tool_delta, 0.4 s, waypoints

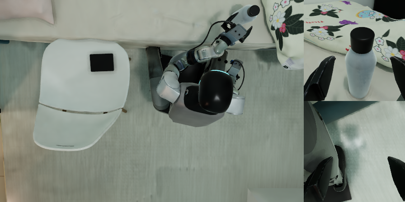R 435 1628 -49, 20 90 39, 90 -2 -43, 78. L 377 1205 169, 68 16 72, 73 1 -69, 77. Camera 1898, -1 99 -14, 100 1 0

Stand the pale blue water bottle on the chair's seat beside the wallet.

R500500500 L502501562498501500501
